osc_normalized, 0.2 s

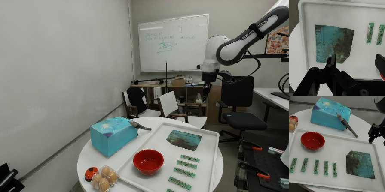R 411 -96 330, 11 -1 -99, -8 100 -2, 71. Camera 302 740 590, 50 -82 -27, -86 -51 -5

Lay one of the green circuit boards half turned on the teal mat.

[0.013, 0.081, -0.166, 0.009, 0.016, 0.000, -0.43]
